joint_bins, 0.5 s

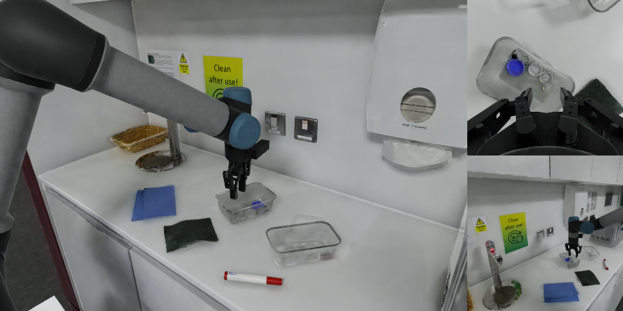R joints -192 -62 94 -119 -91 63, 635 -2 94, -5 -1 -100, -97 -26 5, 46. Camera 45 -556 573, 66 63 -41, 68 -73 -3

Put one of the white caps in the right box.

128 134 133 116 128 129 118
